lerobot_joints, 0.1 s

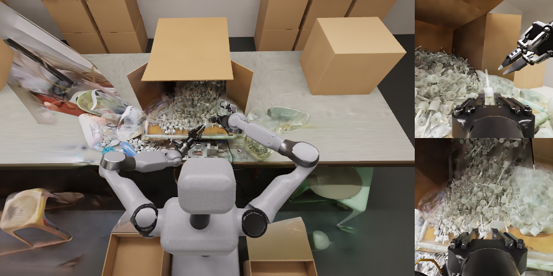R joints -134 -45 102 95 150 -21 30, 640 -41 247, 55 48 -68, 16 -87 -48, 24. L joints 158 49 -90 -98 -85 -37 -20, 638 3 190, 80 -60 1, -60 -79 11, 17. Camera -165 -46 1307, 54 2 -84, 1 -100 -2
{"right_j1.pos": -134.2, "right_j2.pos": -45.4, "right_j3.pos": 101.6, "right_j4.pos": 95.4, "right_j5.pos": 150.1, "right_j6.pos": -21.1, "right_j7.pos": 30.1, "right_grip.pos": 28, "left_j1.pos": 157.9, "left_j2.pos": 48.7, "left_j3.pos": -90.4, "left_j4.pos": -97.8, "left_j5.pos": -85.1, "left_j6.pos": -36.8, "left_j7.pos": -19.9, "left_grip.pos": 20}

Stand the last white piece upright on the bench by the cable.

{"right_j1.pos": -135.6, "right_j2.pos": -48.9, "right_j3.pos": 101.6, "right_j4.pos": 91.8, "right_j5.pos": 149.6, "right_j6.pos": -20.5, "right_j7.pos": 29.1, "right_grip.pos": 29, "left_j1.pos": 157.9, "left_j2.pos": 48.7, "left_j3.pos": -90.4, "left_j4.pos": -97.8, "left_j5.pos": -85.1, "left_j6.pos": -36.8, "left_j7.pos": -19.9, "left_grip.pos": 14}
